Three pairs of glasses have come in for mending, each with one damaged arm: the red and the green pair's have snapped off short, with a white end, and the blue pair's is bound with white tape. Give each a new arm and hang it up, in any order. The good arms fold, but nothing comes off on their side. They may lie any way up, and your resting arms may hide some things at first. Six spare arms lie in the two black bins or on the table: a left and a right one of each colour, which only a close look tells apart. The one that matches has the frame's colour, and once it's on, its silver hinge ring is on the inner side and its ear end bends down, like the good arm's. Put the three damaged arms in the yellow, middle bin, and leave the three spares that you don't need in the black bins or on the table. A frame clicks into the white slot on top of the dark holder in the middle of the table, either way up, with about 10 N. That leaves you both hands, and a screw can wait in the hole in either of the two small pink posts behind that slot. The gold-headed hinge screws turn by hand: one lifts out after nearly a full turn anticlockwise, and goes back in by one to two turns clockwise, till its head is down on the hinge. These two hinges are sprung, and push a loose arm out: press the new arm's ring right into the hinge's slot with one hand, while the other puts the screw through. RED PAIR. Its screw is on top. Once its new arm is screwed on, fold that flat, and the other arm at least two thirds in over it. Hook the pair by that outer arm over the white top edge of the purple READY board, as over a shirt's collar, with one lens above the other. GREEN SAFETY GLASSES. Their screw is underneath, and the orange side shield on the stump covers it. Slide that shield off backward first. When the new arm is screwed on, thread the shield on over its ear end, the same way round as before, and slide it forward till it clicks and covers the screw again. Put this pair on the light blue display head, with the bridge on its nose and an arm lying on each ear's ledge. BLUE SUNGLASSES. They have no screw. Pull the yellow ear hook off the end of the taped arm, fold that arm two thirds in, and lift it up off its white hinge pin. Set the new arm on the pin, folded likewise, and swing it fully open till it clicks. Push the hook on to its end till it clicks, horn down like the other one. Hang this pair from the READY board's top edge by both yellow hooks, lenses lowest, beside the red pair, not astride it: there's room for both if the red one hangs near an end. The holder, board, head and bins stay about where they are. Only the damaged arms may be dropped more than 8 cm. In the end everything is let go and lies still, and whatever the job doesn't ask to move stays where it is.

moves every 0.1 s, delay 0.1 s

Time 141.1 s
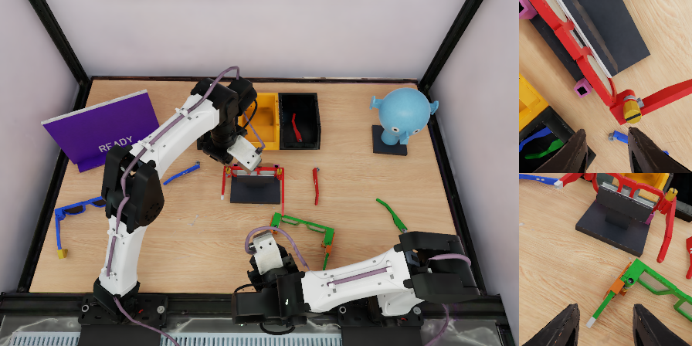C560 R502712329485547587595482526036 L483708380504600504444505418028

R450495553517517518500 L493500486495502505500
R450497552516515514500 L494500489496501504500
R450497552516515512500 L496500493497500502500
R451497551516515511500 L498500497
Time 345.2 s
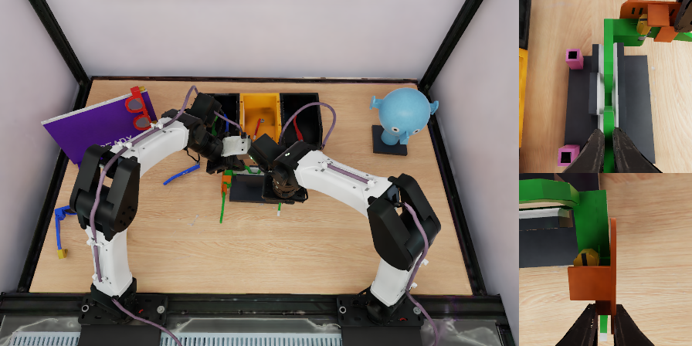C560 R517722360499598519599503490011 L493717380564577498494502400007

R508508442472497497490 L481534510501494514500
R508508440472497497490 L481534510501494513500
R508508439472497497490 L481534510501494513500
R507508439472497497490 L481534510501494514500
R507508440474498498490 L481535508500495514500
R506508442475498498490 L481535505499495514500
R505507446478498498490 L481536501497495514500
R504506450480498498490 L481538497495496514500
R503505454483498499490 L481539494494496514500
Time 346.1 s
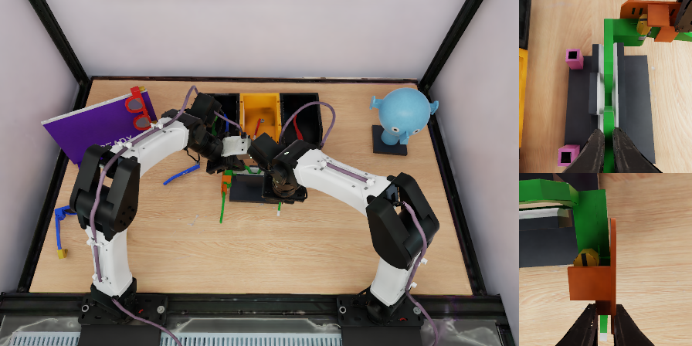C560 R517722360499598519599503489011 L493717380564577498494502400007

R503504457485498499490 L481539491493496515500
R502504459486498499490 L480540488491497515500
R501503463488498499490 L480541486491497515500
R501502467490498499490 L478541486490496515500
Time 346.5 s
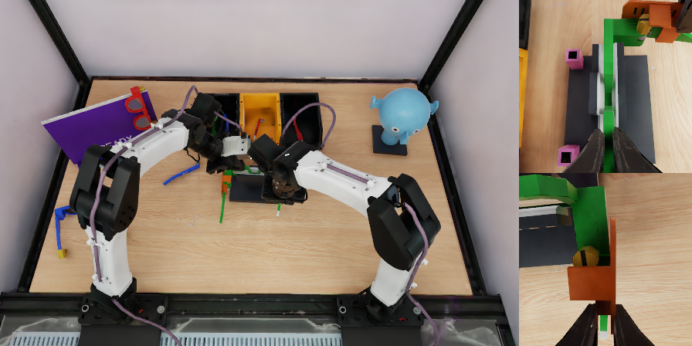C560 R517722360499598519599503488011 L493717380564577498494502400007

R500501469492498499490 L478541483489497515500
R500501470492498499490 L478542483489497515500
R500501470491497499490 L478542484489497515500
R501500471490497499490 L478541484489497515500
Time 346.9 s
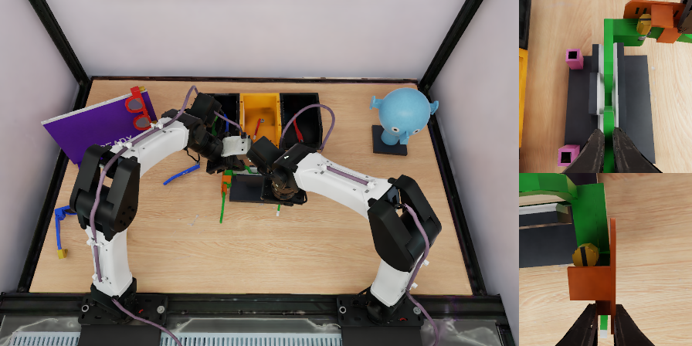C560 R516722360500598521599503487011 L493717380564577498494502400007

R501500472490497500490 L478541485489497515500
R501500472490497500490 L479541485490497515500
R501500472490497500490 L479541485490497515500
R501501472490497500490 L478541485490497515500
R501500473490498500490 L478541485489497515500
R501500475490498500490 L479541485489497515500
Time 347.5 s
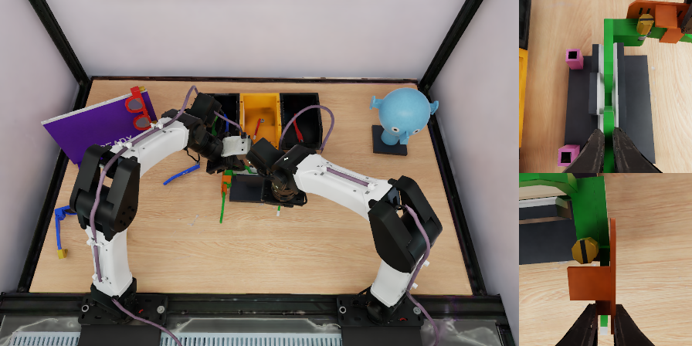C560 R516722359500598521599503488011 L493717380564577498494502400007

R501500475490498500490 L479541485490497515500
R501500476491498500490 L478541485490497515500
R501500477491498500490 L478541485490497515500
R501500477491498500490 L478541485490497515500
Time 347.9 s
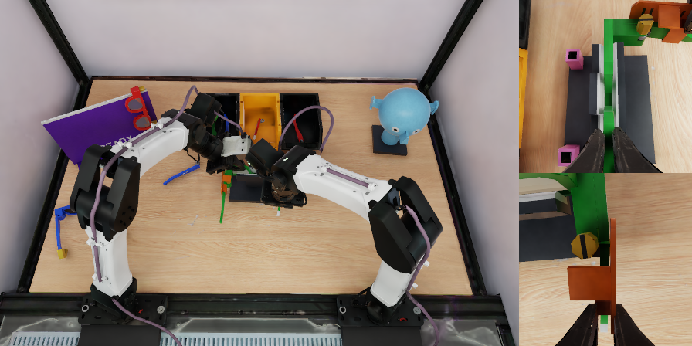C560 R516722358500598521599502488011 L493717380564577498494502400007

R501500478491499500490 L478541485490497515500
R501500479491499500490 L479541485490497515500
R501500479491499500490 L478541485490497515500
R500498474492499500490 L478541485489497515500
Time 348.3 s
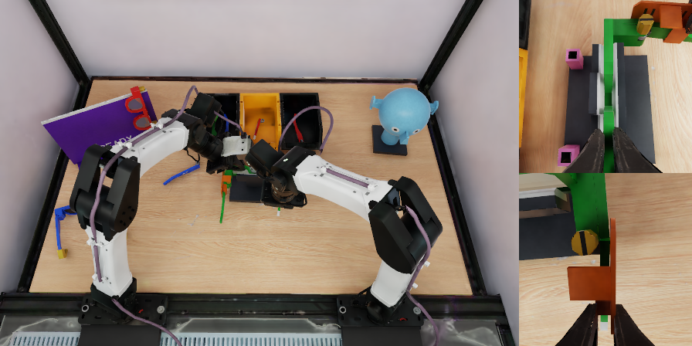C560 R516722358500598520599502488011 L493717380564577498494502400007

R498496469493499501490 L478541485489497515500
R497497459495499501490 L478541485489497515500
R496497455497499501490 L478541485489497515500
R500492468503502502490 L482534488491497512500
